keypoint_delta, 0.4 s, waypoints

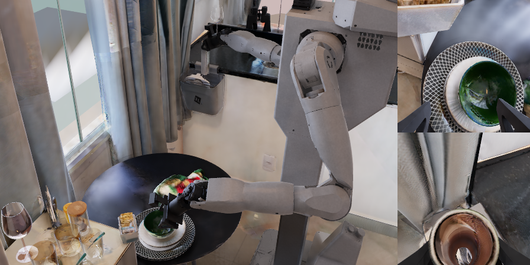R 41 1027 2391, -55 56 62, 75 1 66, 48. L -134 1155 1138, -60 76 23, 3 -26 96, 67. Base. Camera 1349, 0 56 83, 100 0 0

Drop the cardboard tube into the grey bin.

R502599497507506500500505494 L500500500500499504500501496
